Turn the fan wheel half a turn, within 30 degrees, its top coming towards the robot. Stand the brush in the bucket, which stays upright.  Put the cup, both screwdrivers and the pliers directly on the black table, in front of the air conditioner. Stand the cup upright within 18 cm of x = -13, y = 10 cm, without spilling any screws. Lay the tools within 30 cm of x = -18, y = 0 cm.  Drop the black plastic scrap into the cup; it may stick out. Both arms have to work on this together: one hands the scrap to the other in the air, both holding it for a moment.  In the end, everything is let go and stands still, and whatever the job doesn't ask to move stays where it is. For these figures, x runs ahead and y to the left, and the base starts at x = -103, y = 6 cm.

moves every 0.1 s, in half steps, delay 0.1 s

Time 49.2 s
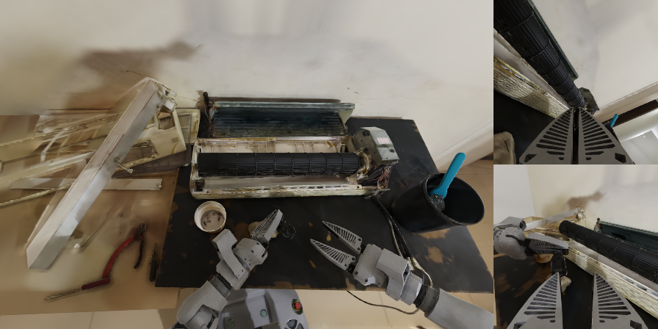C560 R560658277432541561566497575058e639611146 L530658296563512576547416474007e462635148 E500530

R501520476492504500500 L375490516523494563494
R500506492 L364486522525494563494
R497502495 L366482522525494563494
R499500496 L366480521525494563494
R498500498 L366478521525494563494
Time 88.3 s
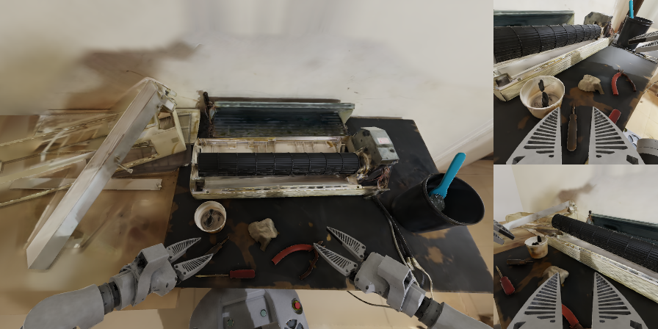C560 R561660274437545563570499571058e640609141 L472669269562564545567486427054e408596150 E500530

hold
hold
hold
hold
hold
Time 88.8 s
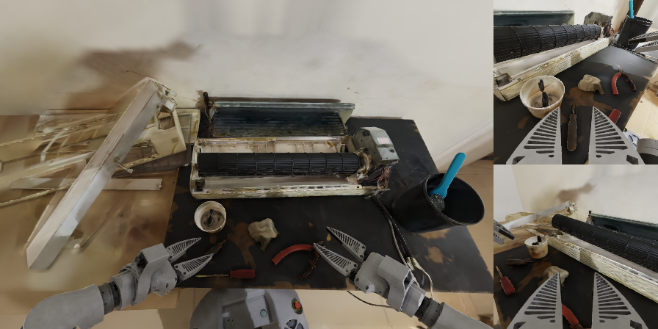C560 R561660274437545563570499571058e640609141 L472669269562564545567486427054e408596150 E500530

done
